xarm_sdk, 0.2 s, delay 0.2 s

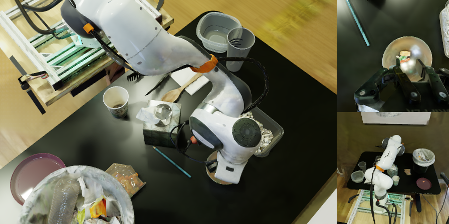R 689 10 88, -10 8 -99, 23 97 5, 39. Camera 863 -366 1168, -35 30 -89, 64 77 0
arm.set_servo_cartesian([689.4, 9.5, 88.1, 177.1, -6.6, 167.3])
arm.set_gripper_position(373)

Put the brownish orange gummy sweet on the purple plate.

arm.set_servo_cartesian([687.9, 16.0, 45.1, 177.7, -8.6, 157.4])
arm.set_gripper_position(375)
